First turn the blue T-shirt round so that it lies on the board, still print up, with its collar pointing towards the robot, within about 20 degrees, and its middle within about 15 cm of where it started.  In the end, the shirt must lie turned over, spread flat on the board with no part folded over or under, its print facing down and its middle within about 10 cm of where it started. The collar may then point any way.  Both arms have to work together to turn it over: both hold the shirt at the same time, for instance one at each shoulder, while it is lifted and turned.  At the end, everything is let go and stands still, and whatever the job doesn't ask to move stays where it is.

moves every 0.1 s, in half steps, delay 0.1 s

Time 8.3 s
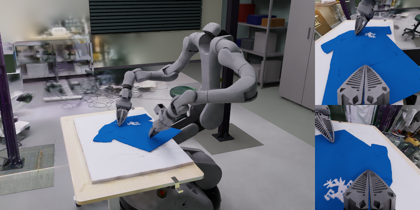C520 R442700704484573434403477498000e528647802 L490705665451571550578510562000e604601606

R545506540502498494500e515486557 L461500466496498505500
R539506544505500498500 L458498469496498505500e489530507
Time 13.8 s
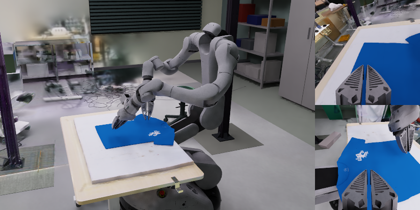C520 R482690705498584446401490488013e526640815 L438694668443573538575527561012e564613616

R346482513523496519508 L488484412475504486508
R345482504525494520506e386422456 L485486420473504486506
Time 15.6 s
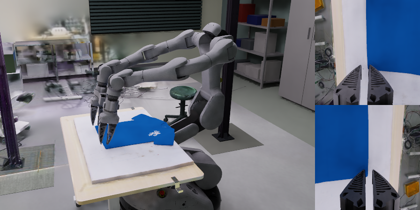C520 R404696700476597495410476463026e491607755 L431699630476597495590524535028e528584641

R498496499
hold
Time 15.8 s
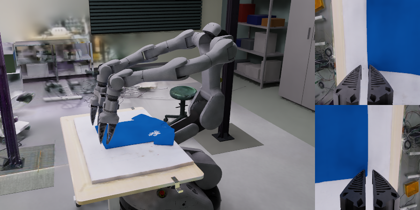C520 R404696699476597495410476463026e491606755 L431698630475597495590525535028e528584641

R497500503
hold
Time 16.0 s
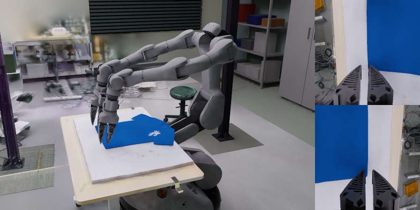C520 R404695699476597495410475463026e491606755 L431698630475597496590524535028e528584641

hold
hold
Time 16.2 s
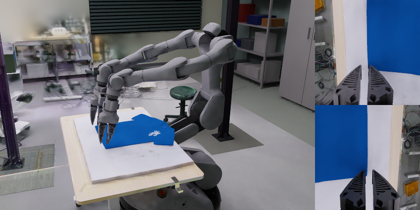C520 R404696700475597495410475463026e491606755 L431698630475597496590524535028e528584641

hold
R500510500 L499510502
R499518502 L499520504
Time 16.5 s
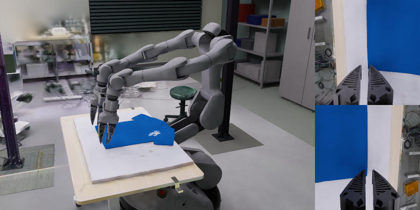C520 R403696700475597495410475463026e491606755 L431698630475597496590524535028e527584642

R503526503498500499500 L500528506
R507530503 L502530507
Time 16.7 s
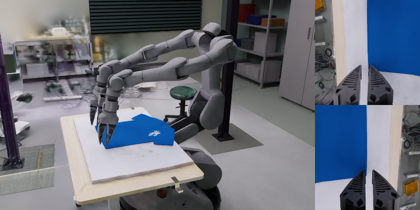C520 R403697700475597495410475463026e491607755 L430700630475597496590525535028e527584643

R507524503 L502524505501498498500e491504524
R506516502 L502518505e492500521
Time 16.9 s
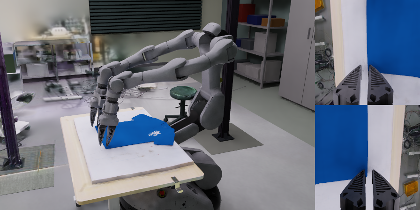C520 R403699700474597495411474463026e492608755 L431703631476597496590524536028e526585645

R504514500499502497474 L497508503500500500472
R505514498499502497474 L497506501500500500472
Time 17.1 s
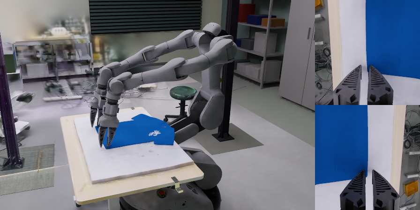C520 R403700701474597495410474464018e492608755 L431704631476597496590524536019e525585647

R508512495499500497491e499498502 L500508500500500500489
R508510495499500497493e495498507 L502508501500500500493
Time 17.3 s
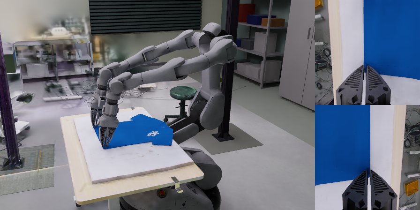C520 R402701701474597495410474464008e492608754 L431704631476597496590524536008e525585648

R506502496499500497493 L502508501500500500493
R508502496499500497493 L502506501500500500493
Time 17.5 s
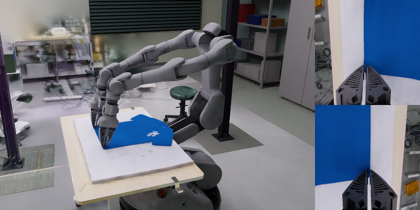C520 R403702701474597495410474464008e492607754 L431704631476597496590524536008e525586648

R508496496 L502498501
R508488496 L501488503
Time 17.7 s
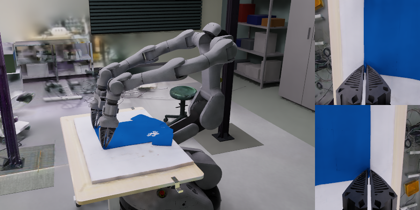C520 R403702701475597495410475464008e492607754 L431705631476597496590524536008e525586648

R509464499 L504466501
R511446500 L506444502
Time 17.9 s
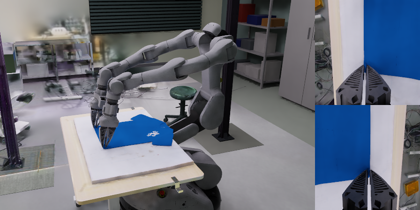C520 R403700701474597495410474464008e491607755 L431704631476597496590524536008e525585647

R508444501 L504442501
R507452505 L505450498e508460479
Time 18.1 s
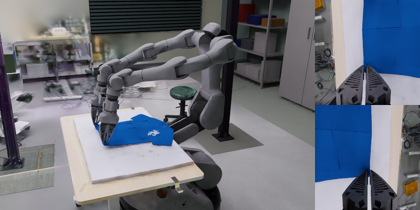C520 R404694700475597495410475463008e489605759 L431698632476597496590524536008e527582643

R505474504 L503472497e503470491
R503490503 L492480493
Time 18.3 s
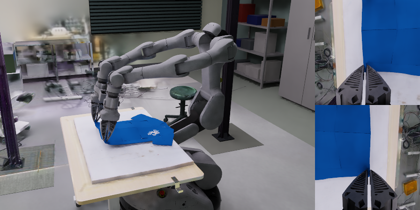C520 R404690700475597495410475464008e488603761 L432694632477597496590523536008e527579641

R504500501 L497494497
R506502500
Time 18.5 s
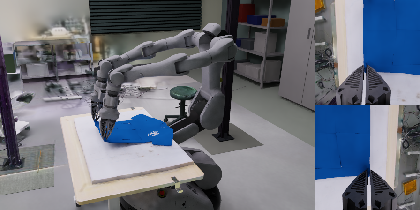C520 R404689701475597495410474464008e487602762 L432693632476597496590523536008e527578641

R506502500
R507502498
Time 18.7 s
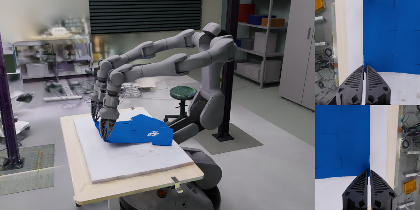C520 R404689701475597495410474464008e487602762 L432693632476597496590524536008e528578641

R506502500
hold
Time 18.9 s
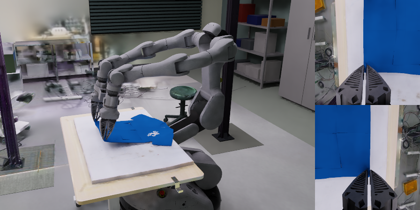C520 R404689701475597495410475464008e487602762 L432693632476597496590524536008e528578641

hold
hold
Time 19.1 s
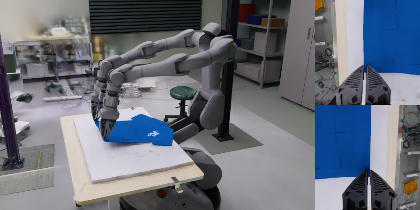C520 R404689701475597495410475464008e487602762 L432693632476597496590524536008e528578640

R497490497499500502493 L494488498499500502493
R492478493 L489478496499500504493
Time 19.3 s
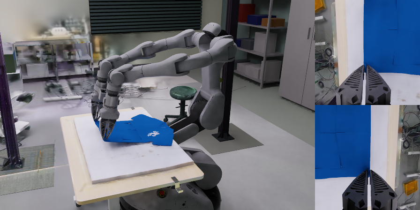C520 R404689701475597495410475464008e487602762 L432693632476597496590524536008e528578640

R480450486497500507493 L479452488497500507493
R471430481497500509493e487464506 L470432483495502509493
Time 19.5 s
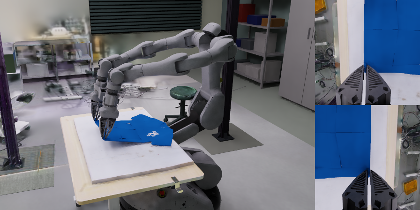C520 R404687700475597494410474464008e487601762 L431690631475597495590525536008e528577640

R460406476495500513493 L460406475493502512493
R450388475494500517493 L459392474494502515493
